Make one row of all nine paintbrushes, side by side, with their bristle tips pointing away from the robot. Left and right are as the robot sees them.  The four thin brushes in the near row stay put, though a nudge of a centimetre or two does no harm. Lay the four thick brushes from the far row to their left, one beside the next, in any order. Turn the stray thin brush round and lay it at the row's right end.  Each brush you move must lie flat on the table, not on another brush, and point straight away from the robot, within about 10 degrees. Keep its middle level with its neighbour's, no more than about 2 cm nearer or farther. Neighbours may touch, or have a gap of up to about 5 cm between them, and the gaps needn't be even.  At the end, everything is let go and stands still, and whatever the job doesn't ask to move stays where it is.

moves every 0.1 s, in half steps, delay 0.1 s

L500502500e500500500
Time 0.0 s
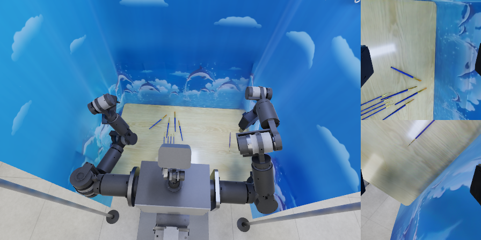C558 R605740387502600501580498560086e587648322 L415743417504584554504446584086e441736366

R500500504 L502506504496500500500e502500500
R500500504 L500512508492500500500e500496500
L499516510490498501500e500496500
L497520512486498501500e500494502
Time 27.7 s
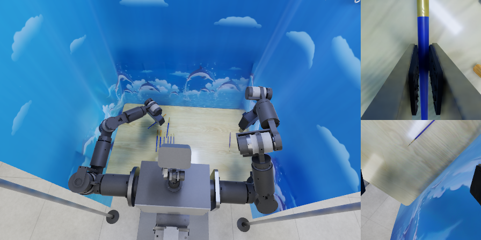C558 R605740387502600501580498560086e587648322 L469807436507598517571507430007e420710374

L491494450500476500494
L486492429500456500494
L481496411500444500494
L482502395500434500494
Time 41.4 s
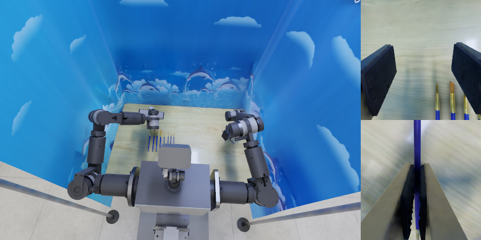C558 R598807402500600500582500557004e590679357 L457783434479585548597524500046e421686368

hold
hold
R484500499500498500497
R468498498500494500497
R440496495500468500497
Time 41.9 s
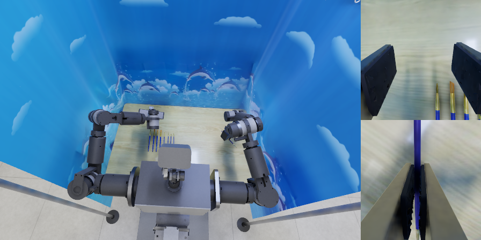C558 R596807402500600500581500558004e588679356 L457783434479585548597524500046e421686368

R418496494502444498497
R405498493502424498497
R401498493502412498497
R400498493504412500497e492498494
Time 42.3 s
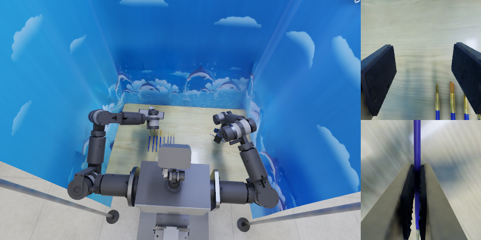C558 R578807400501600501546499589004e580679354 L457783434479585548597524500046e421686368

R398498493504410500497
R396498494504410500497
R402500495504412502497
R403502493504410502497
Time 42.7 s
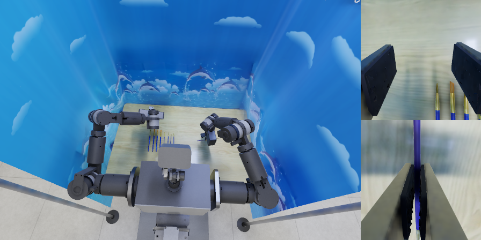C558 R558807398500600503487497599004e579680354 L457783434479585548597524500046e421686368

R405502493504412502497
R409504493504412502497
R413506493502412504497
R419508492500412504497
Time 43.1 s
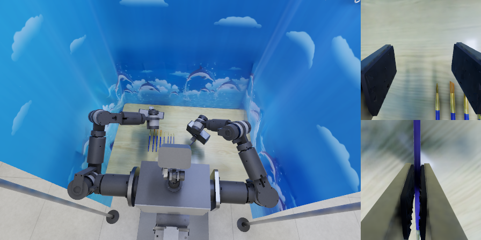C558 R535807397494600505420493560004e577688357 L457783434479585548597524500046e421686368

R423510492500412504497
R409518491500434502497
R395526490500458502497
R419536486498480502497
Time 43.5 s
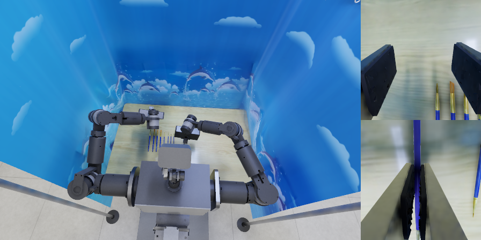C558 R515809396490600501401490506003e575706360 L457783434479585548597524500046e421686368

R451544487
R480532495
R500524498
R500508500500500500517
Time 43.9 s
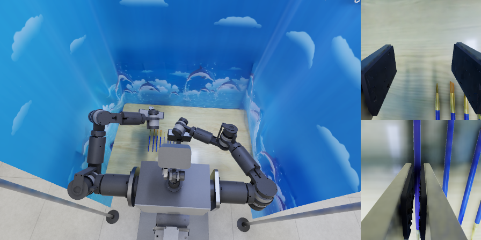C558 R506816395490599500401490501003e569731358 L457783434479585548597524500046e421686368

R500502500500500500517
R500500500500500500505
hold
hold
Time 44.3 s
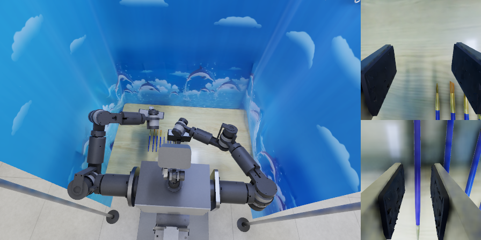C558 R506816395490599500401490501020e569732358 L457783434479585548597524500046e421686368

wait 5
R500488500
R502474500
R512448503500500500525
R520428505500500500525
R547418512500500500506
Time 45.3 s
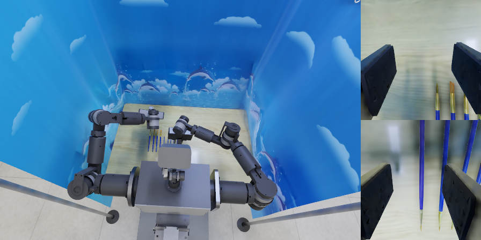C558 R507811395490600500400490501039e571729359 L457783434479585548597524500046e421686368

R569416514
R577434518
R573454516
R555474511
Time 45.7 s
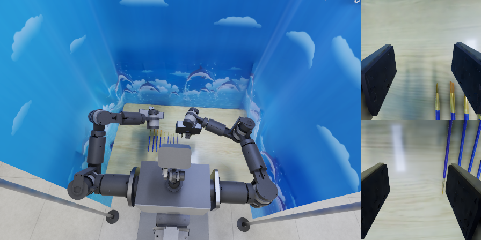C558 R522793398490600500400490501045e586719364 L457783434479585548597524500046e421686368

R534490506
R516496503
hold
hold
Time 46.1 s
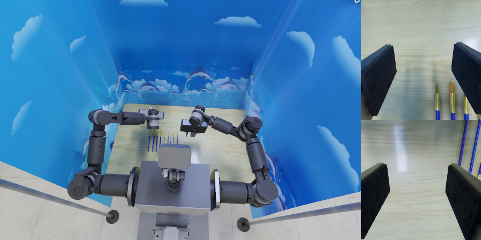C558 R528791399490599500401490501045e593717365 L457783434479585548597524500046e421686368

hold
hold
hold
hold
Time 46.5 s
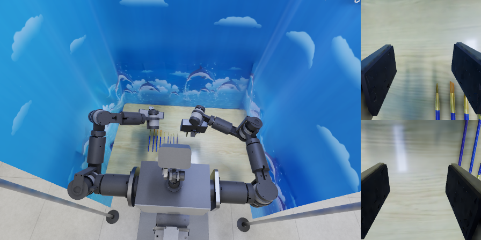C558 R528791399490599500401490501045e593717365 L457783434479585548597524500046e421686368

hold
hold
hold
hold
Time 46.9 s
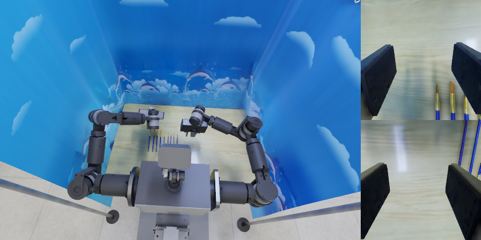C558 R528791399490599500401490501045e593717365 L457783434479585548597524500046e421686368

hold
hold
hold
hold
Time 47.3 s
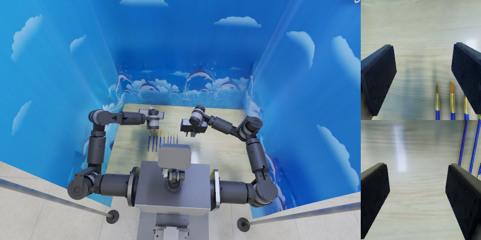C558 R528791399490599500401490501045e593717365 L457783434479585548597524500046e421686368

done
